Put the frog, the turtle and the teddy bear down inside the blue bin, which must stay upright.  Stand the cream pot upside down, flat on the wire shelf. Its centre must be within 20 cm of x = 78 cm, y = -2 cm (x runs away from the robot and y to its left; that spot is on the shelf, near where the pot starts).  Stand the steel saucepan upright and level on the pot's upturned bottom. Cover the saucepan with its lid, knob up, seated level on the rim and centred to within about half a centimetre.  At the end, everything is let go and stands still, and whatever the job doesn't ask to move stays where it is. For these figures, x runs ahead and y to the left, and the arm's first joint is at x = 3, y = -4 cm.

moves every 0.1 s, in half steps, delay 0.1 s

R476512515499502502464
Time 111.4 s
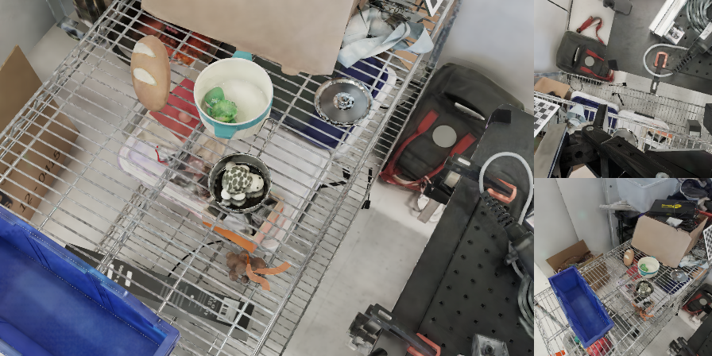C565 R575624343526596514473521406088e649530261

R451522529499502504464
R415544546497506508467
R389560556497510509476
R365574562494512511486
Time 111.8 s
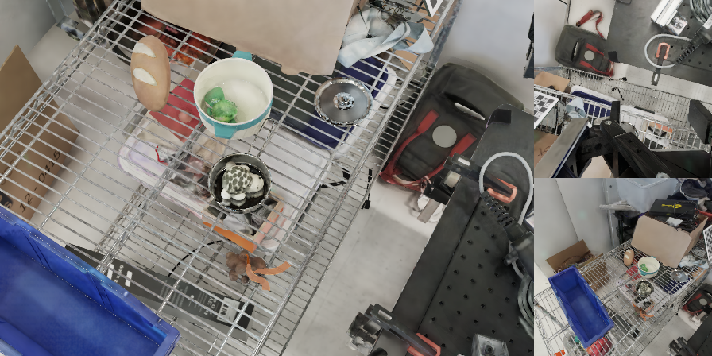C565 R569627346523596514473521406062e644529265

R353584566494514511495
R346588568492514510500
R342590568492516510500
R337592569492516512500
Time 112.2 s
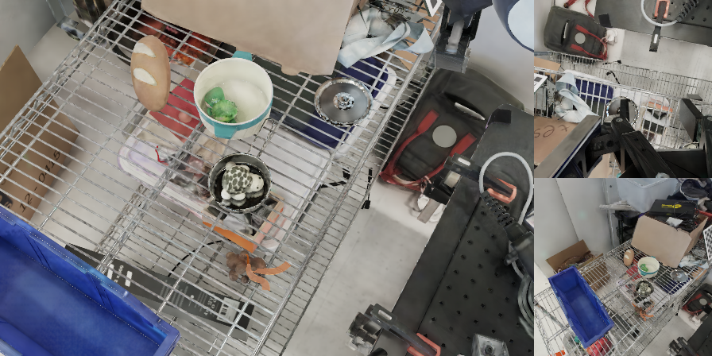C565 R551639354518598511467517407052e627528278

R335592570493516512500
R334592572493516512500
R332592571493516512500
R332594571493516512500
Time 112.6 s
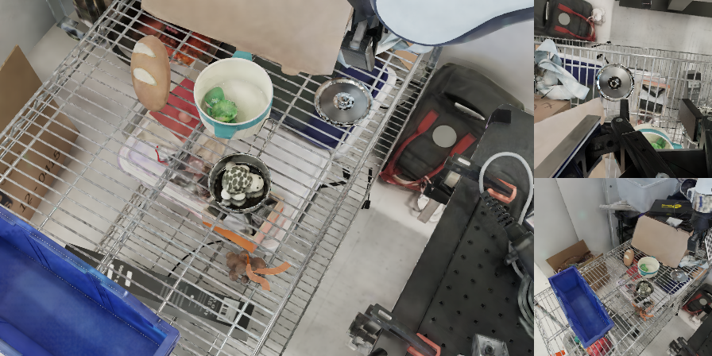C565 R531652363513599507461512409052e608533293

R332594571493516512500
R332594571493514512500
R332594571493514512500
R340592568493514512500
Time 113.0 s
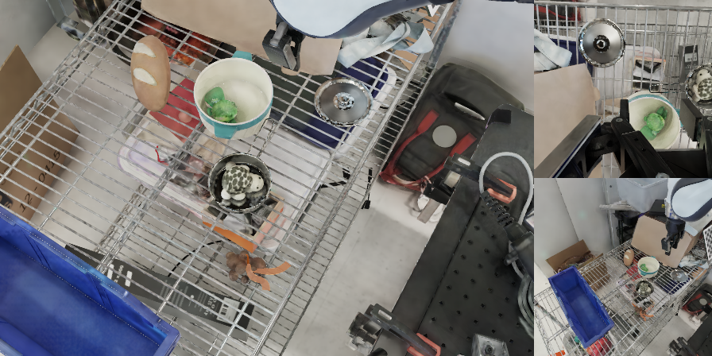C565 R510665372507600504455507411052e591545305

R349592567493514512500
R376596555494512511500
R403600544495510507500
R443588524496508505500
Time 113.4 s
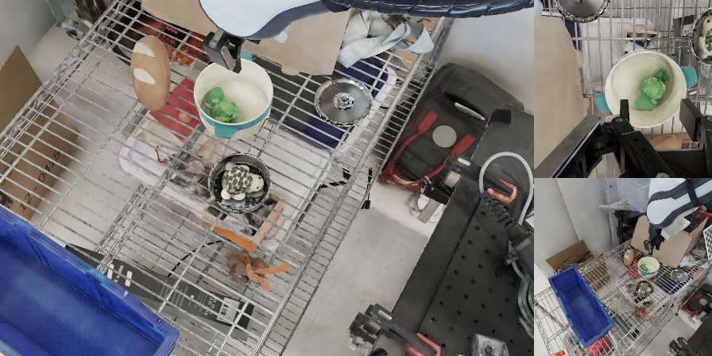C565 R491678380502600502452502413052e579561314

R472574507497508503500
R485544501497506503500
R487518500499506504500
R487500502499506504500
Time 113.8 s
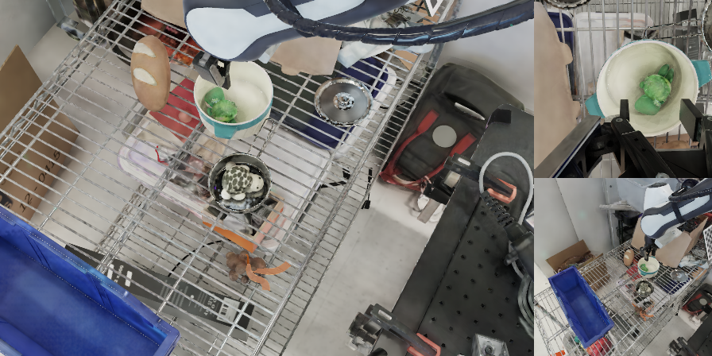C565 R488690381502600500450501413052e574570317

R486494503499504504500
R487496502
R489498500
R491500501
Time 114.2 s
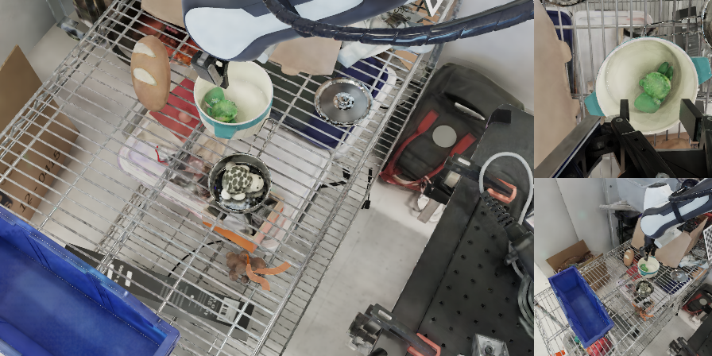C565 R487689381501600500450501413052e574570317

R496502501
hold
hold
hold
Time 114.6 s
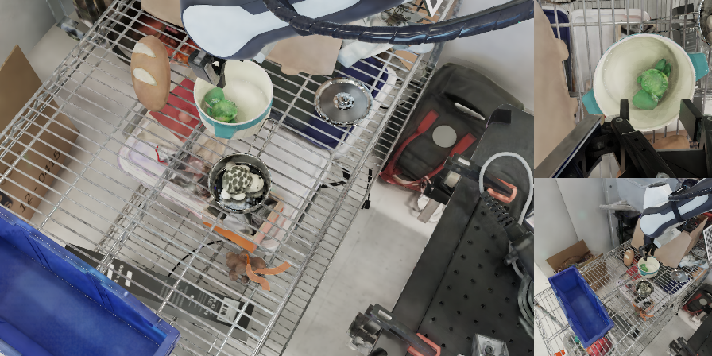C565 R487689381500600500449500414052e574570318

hold
hold
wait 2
R494504504496516505500
R487512508493532508500
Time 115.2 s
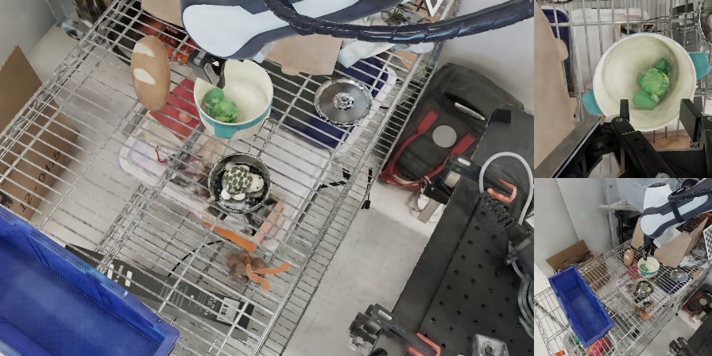C565 R486689381500600499448499415052e574571318

R485524507486554514500
R485538507482570519500
R486566503486560516500
R487590500490544511500
